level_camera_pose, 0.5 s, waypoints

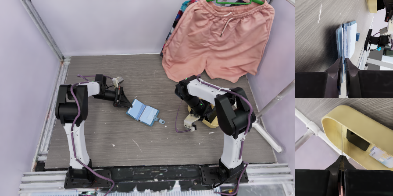R 301 827 392, 60 78 -19, -62 60 51, 0. L -106 870 452, 93 38 1, 38 -92 -14, 5. Camera 904, -1 87 49, 100 1 0
R575707348560578481438560551000 L474717363593538501538408486005

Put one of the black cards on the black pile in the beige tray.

R575710349566574489440561551000 L474717363592538502538408486000
